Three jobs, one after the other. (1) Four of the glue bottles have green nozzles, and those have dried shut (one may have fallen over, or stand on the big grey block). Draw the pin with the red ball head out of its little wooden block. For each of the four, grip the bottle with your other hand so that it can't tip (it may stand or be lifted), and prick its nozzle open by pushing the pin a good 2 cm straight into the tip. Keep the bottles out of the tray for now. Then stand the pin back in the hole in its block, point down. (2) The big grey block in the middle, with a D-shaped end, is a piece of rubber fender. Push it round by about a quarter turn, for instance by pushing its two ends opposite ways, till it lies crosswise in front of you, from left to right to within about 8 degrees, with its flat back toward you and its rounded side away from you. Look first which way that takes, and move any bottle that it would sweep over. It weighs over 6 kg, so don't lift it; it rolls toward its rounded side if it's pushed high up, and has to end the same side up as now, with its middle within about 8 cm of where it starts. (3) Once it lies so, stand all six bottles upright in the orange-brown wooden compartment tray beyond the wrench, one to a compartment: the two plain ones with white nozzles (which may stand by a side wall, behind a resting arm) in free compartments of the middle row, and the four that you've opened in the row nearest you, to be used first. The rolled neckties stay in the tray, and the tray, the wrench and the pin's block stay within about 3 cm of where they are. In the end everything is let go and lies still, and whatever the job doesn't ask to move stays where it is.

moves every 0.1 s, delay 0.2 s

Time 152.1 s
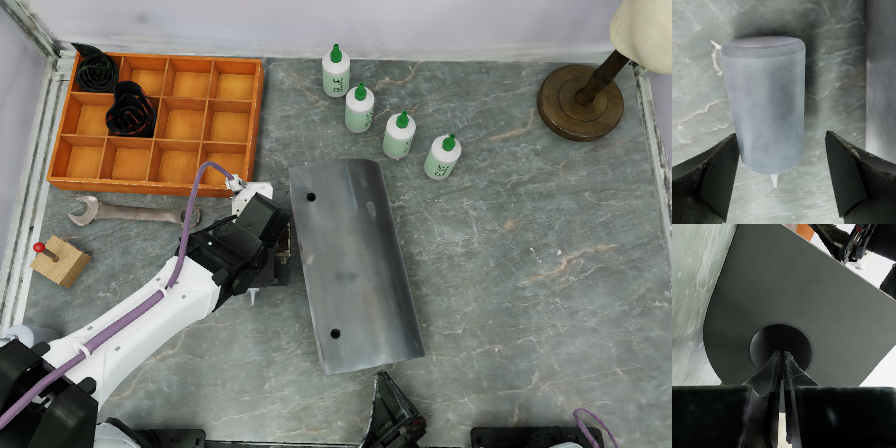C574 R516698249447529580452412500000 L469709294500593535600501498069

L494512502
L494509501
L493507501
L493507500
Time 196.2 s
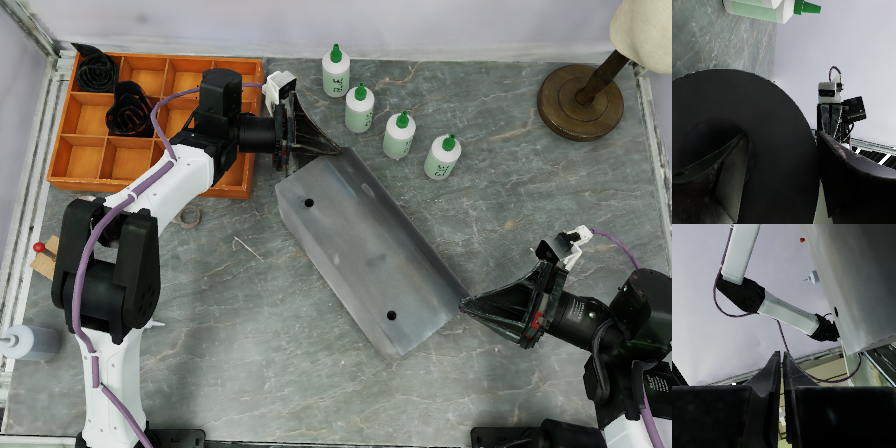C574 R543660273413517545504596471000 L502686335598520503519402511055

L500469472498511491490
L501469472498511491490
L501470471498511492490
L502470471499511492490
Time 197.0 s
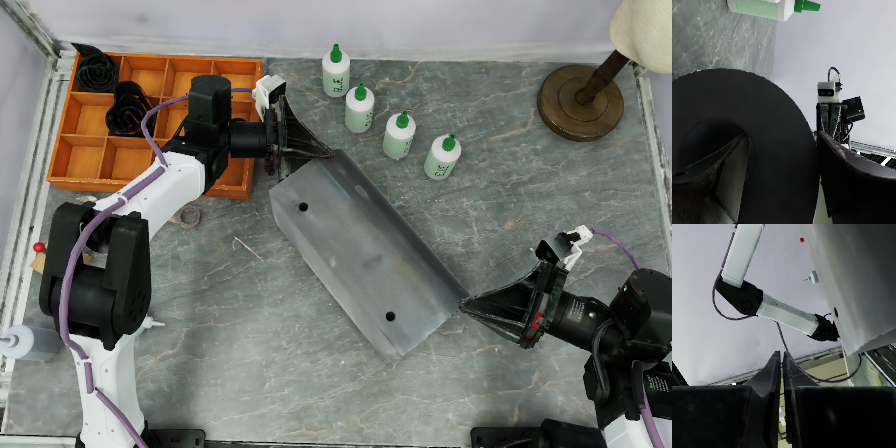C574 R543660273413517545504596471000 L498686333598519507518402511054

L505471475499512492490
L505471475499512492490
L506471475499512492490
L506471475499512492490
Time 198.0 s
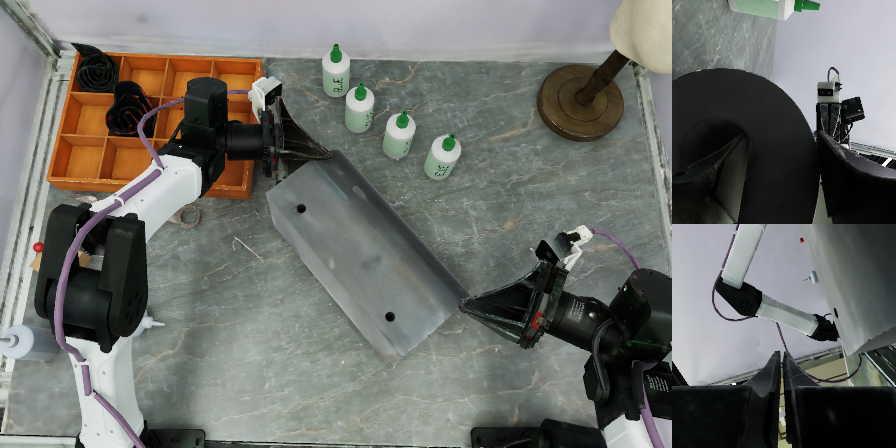C574 R543660273413517545504596471000 L498686333598519508518402511054

L498469473503512491490
L500470473503512491490
L501470474503512491490
L502470474503512491490
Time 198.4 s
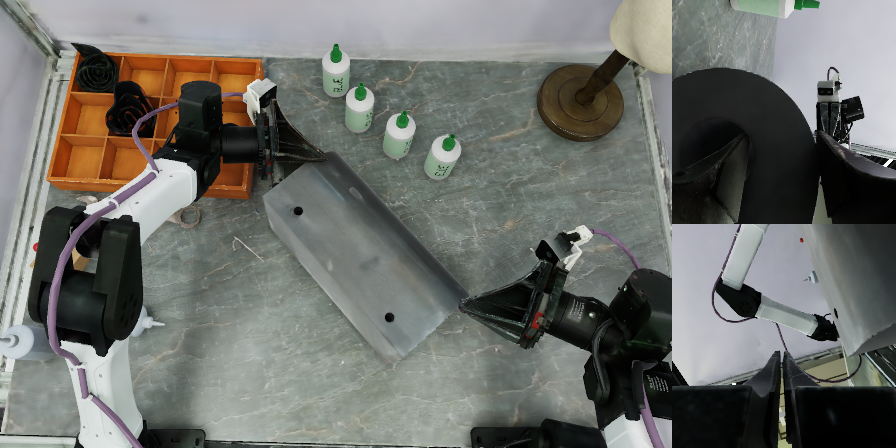C574 R543660273413517545504596471000 L495686332598519509518402511054

L503471474503512491490
L503471474503511491490
L503471474503511491490
L504472474503511492490
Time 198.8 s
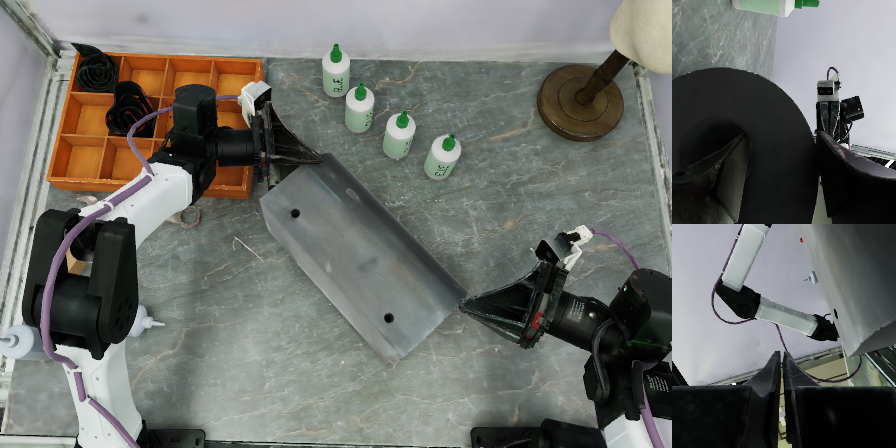C574 R543660273413517545504596471000 L494686331598519511518402511054

L505472475503512492490
L506472475503512492490
L506472475504511492490
L505472474504511492490
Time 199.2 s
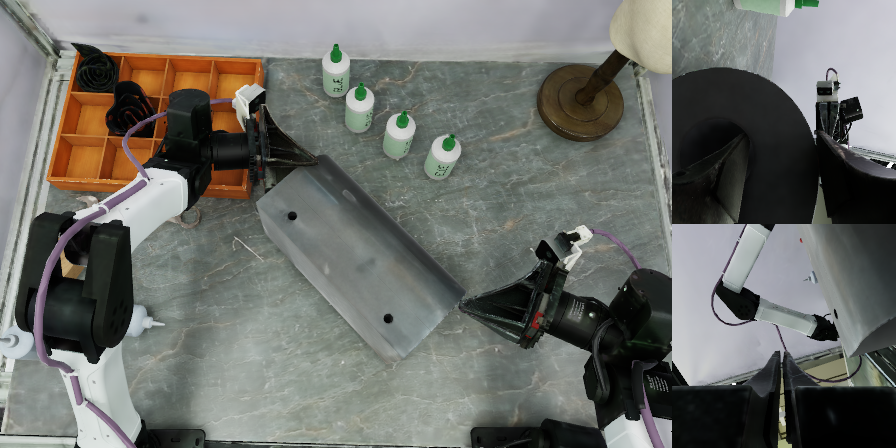C574 R543660273413517545504596471000 L492686330597519513517402512054

L506473474504511492490
L507473475504511492490
L508473475504511492490
L508473475504511492490
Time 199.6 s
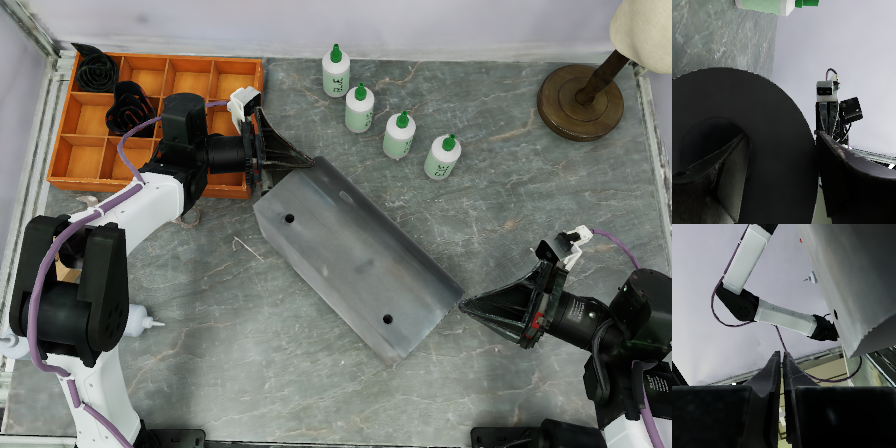C574 R543660273413517545504596471000 L491686330597518515517402512054

L508474475504511492490
L509474475504511493490
L509474475504511493490
L510474475505511493490
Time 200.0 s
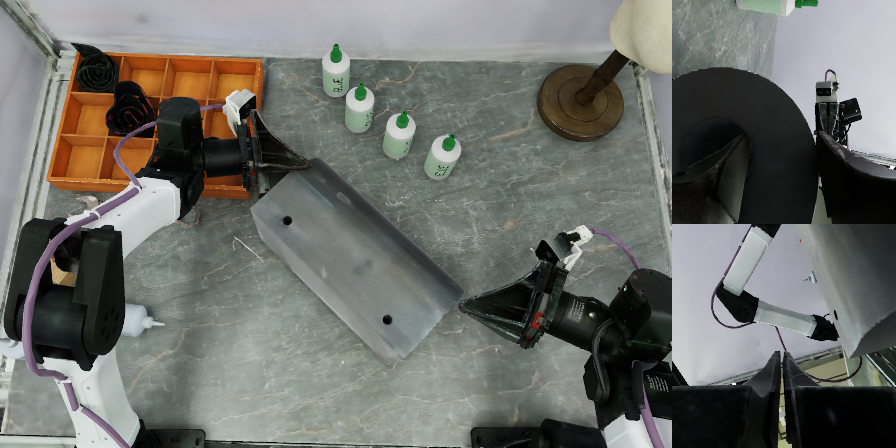C574 R543660273413517545504596471000 L490686329597518516516402512053

L510474475505510493490
L510475476505510493490
L511475476505510493490
L512475476505510493490
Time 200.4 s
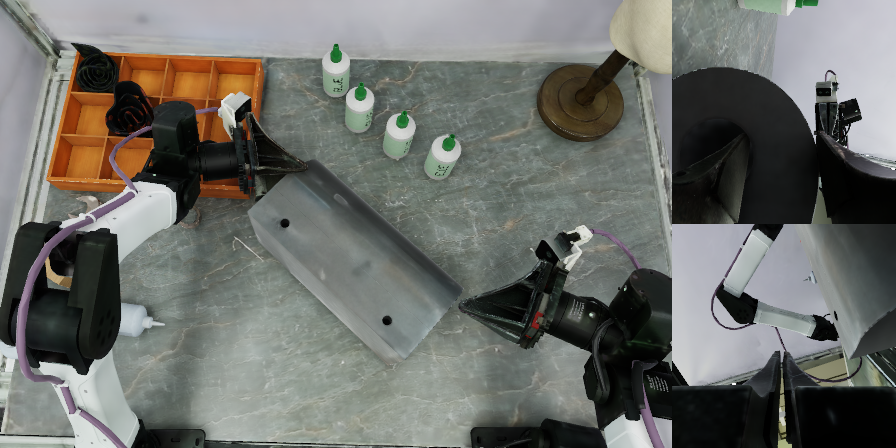C574 R543660273413517545504596471000 L488686328597518518516402512053

L512475476505510493490
L512475476505510493490
L513475477505510493490
L513476477505510493490
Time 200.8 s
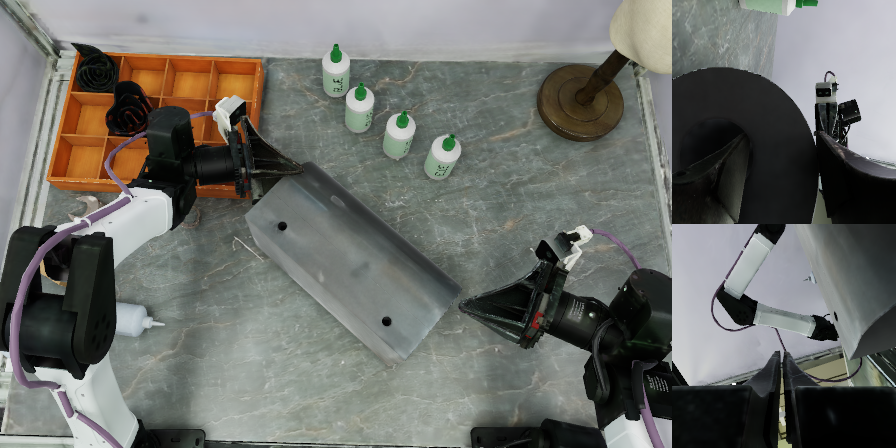C574 R543660273413517545504596471000 L486686327596518520516402512053

L514476477506510493490
L514476477506510493490
L514476477506510493490
L514476477506510493490
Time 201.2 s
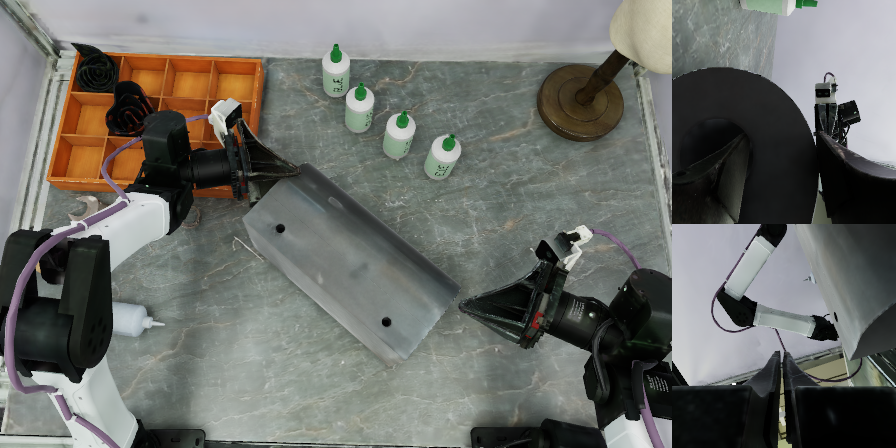C574 R543660273413517545504596471000 L485686326596518522516402513053

L514476477506510494490
L514476477506510494490
L515477477506510494490
L515477477506510494490
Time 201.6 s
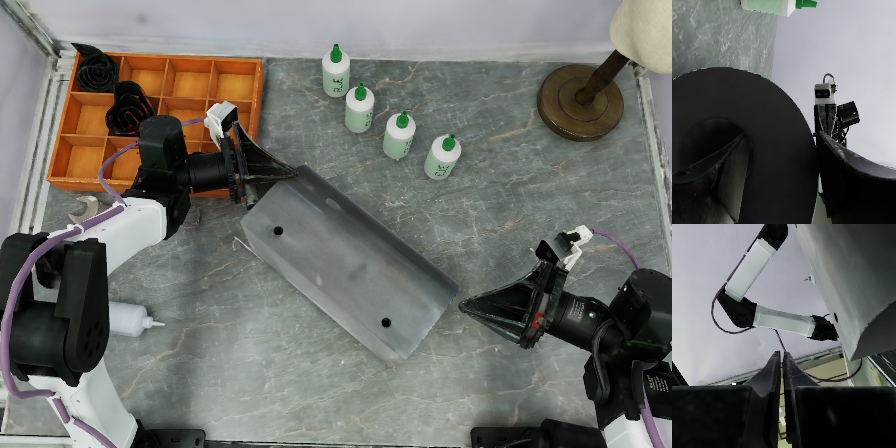C574 R543660273413517545504596471000 L484686325595518524515402513053

L515477477507509494490
L516477477507509494490
L516477478507509494490
L517477479507510494490
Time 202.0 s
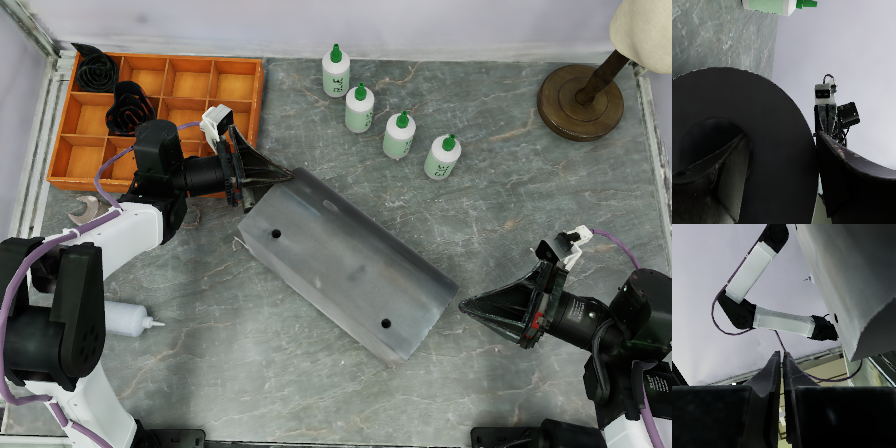C574 R543660273413517545504596471000 L483686324595518525515402513053

L518477479507510494490
L518477479507509494490
L517477478507509494490
L517478478507509494490
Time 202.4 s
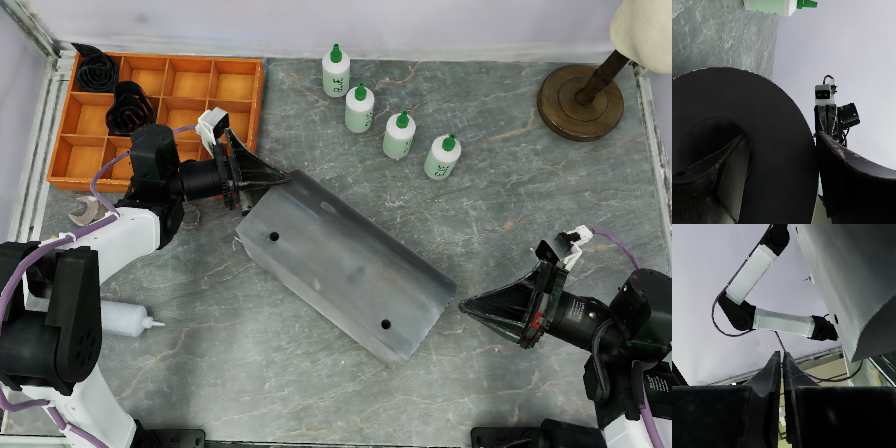C574 R543660273413517545504596471000 L482686323594518527515402513053

L518477479507509494490
L518478479507509494490
L518478479507509494490
L519478479508509494490
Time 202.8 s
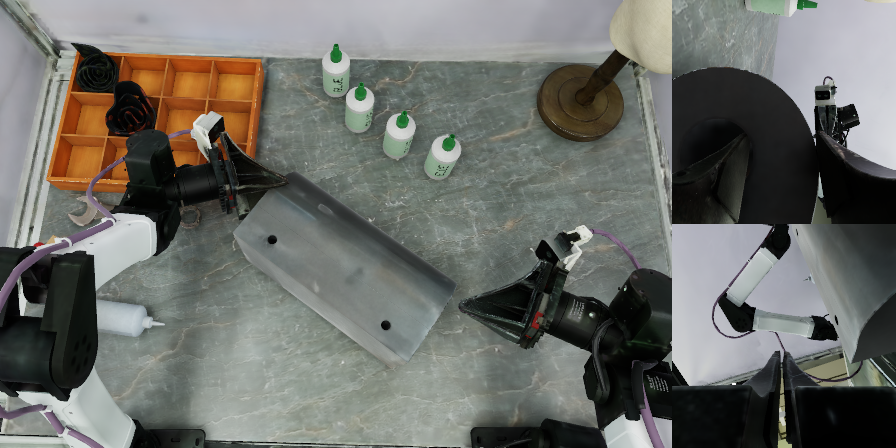C574 R543660273413517545504596471000 L481686322594518529515402513053

L519478480508509494490
L519478480508509494490
L519478480508509494490
L519478480508509494490
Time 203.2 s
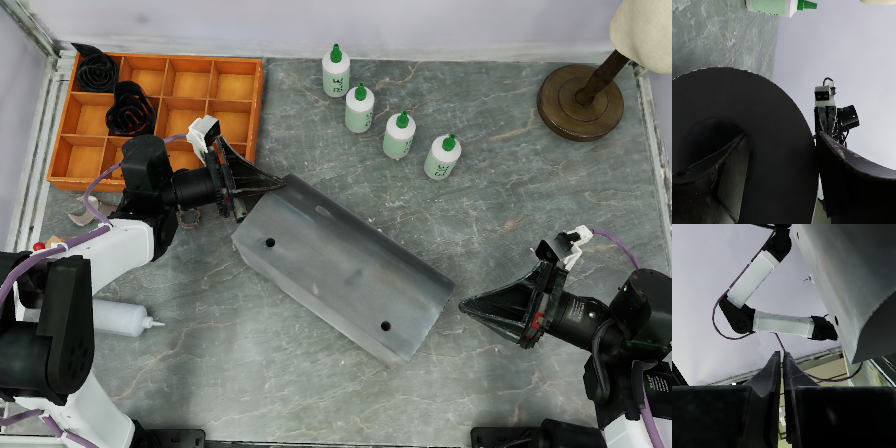C574 R543660273413517545504596471000 L480686321593518531515402514053

L520478480508509494490
L520478480508509494490
L520478480508509494490
L520478480508509494490
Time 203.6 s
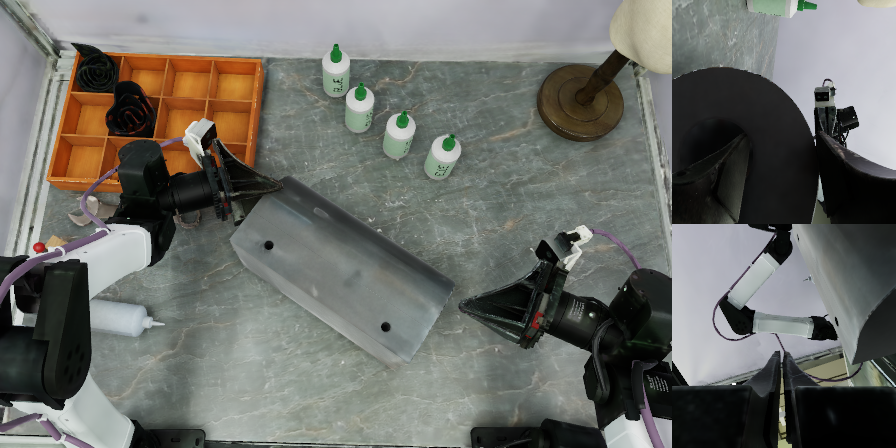C574 R543660273413517545504596471000 L479686320593518533515402514053

L520478480508508494490
L520478480508508494490
L520478481509508494490
L521478481509509494490
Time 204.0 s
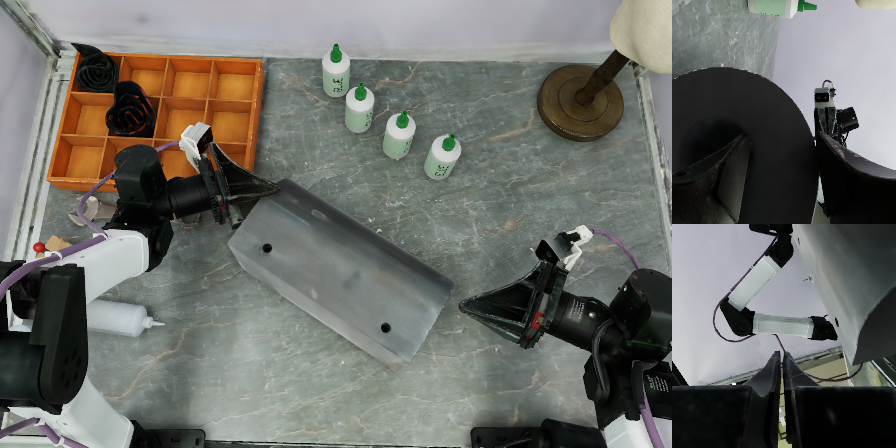C574 R543660273413517545504596471000 L477686319592518535514402514053

L521478482509509494490
L521478481509509494490
L521478481509508494490
L521478481509508494490
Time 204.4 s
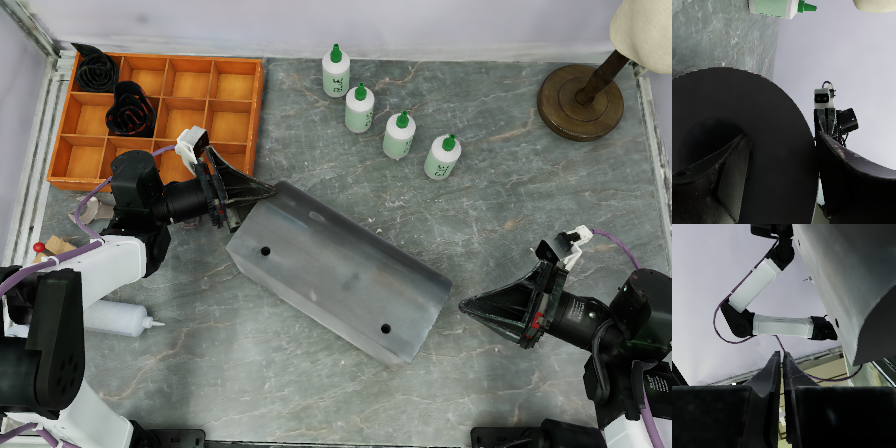C574 R543660273413517545504596471000 L476686318591518536514402514053

L521478481509508494490
L522478482509508494490
L522479482509508494490
L522479482509508494490
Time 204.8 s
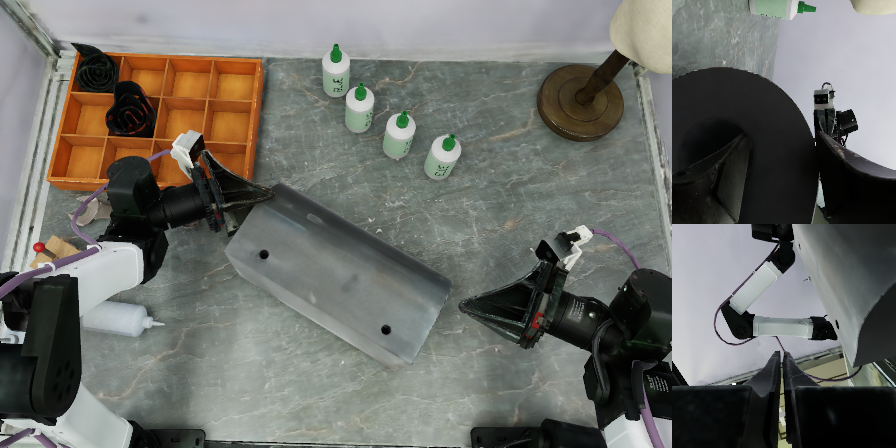C574 R543660273413517545504596471000 L475686317591518538514402514053

L522479482510508494490
L523479483510509494490
L524478485510510494490
L525478486510510494490
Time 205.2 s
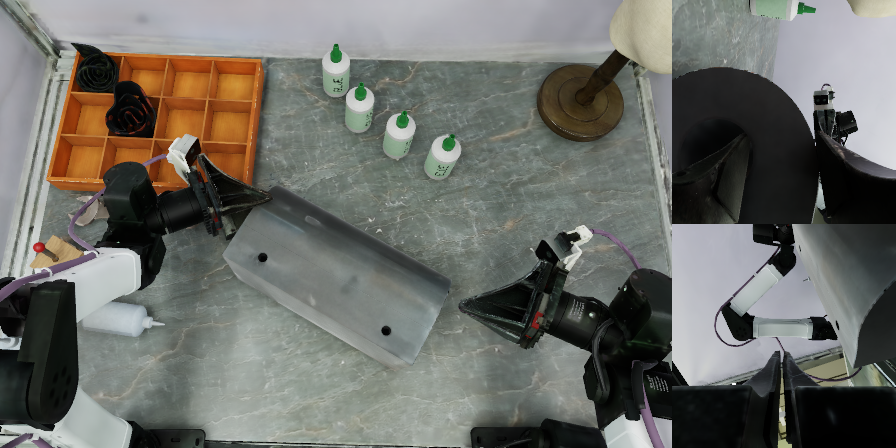C574 R543660273413517545504596471000 L475685316590518540514402515053

L525478486510510494490
L525478486510510494490
L525478486510510494490
L525478486510510494490
L525478486510510494490
L521481485509510494490
L518484484509511495490
L514487483509511495490
L511489482509511495490
L511489481509511495490
L511489481509510495490
L511489480509510496490
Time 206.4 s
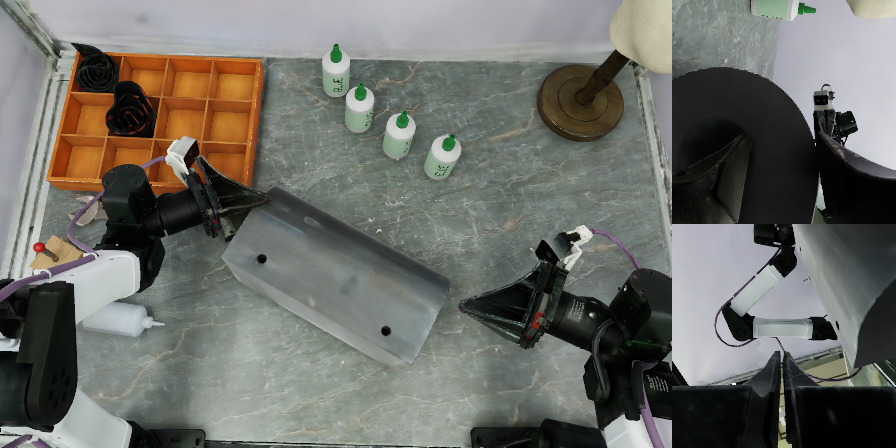C574 R543660273413517545504596471000 L474686315590518541513402515053

L511489480509510496490
L511489480510509496490
L512488481510509496490
L512488481510509495490
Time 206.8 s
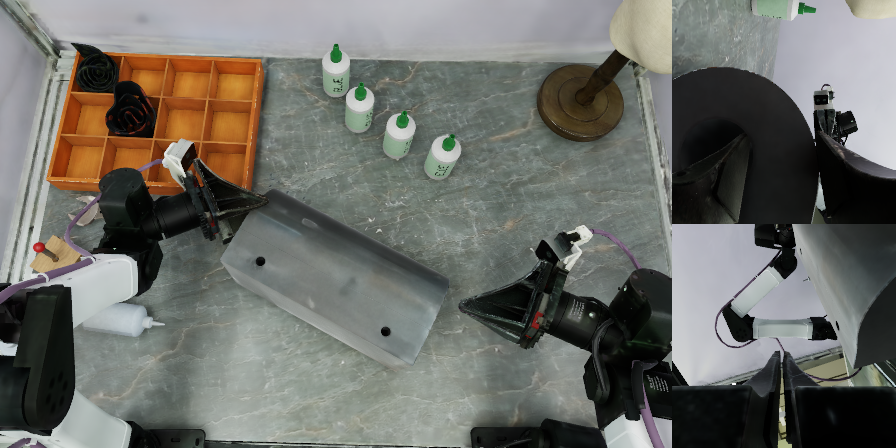C574 R543660273413517545504596471000 L473686314589518541513402515053

L513488482510509495490
L513488482510509495490
L513488482510509496490
L513488481510509496490
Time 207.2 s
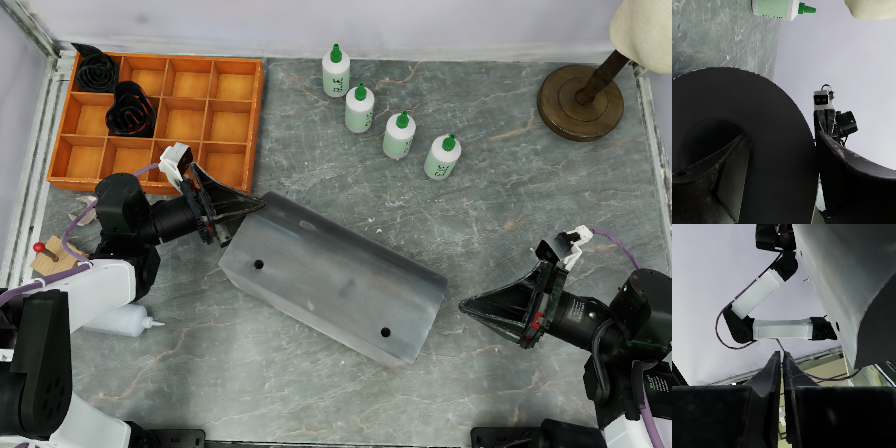C574 R543660273413517545504596471000 L472686313588518543513402515053

L514488482510509496490
L514488482510509496490
L514488483510509496490
L514488482510508496490
